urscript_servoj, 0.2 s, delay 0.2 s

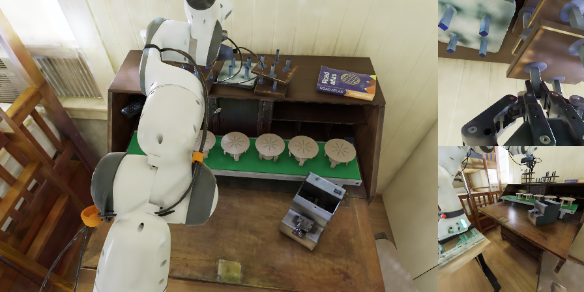R joints -25 41 19 -55 -4 137 -11, 881 -199 409, 67 -2 -74, 4 100 1, 13. Camera -18 -202 947, 64 -1 -77, -6 -100 -4
servoj([-0.4421, 0.7197, 0.3293, -0.9559, -0.0739, 2.3838, -0.1864])
rq_move(216)

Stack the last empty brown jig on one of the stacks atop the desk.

servoj([-0.4419, 0.7139, 0.3281, -0.9564, -0.0741, 2.3771, -0.1856])
rq_move(255)
